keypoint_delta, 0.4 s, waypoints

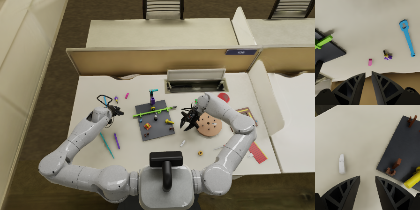R 187 1203 489, -48 77 -41, -68 -3 73, 25. L -258 1137 607, 17 76 63, -97 0 26, 20. Camera 1272, 1 87 48, 100 -1 0

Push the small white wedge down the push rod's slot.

R522536474522484468504487462 L499499500496501501505501499
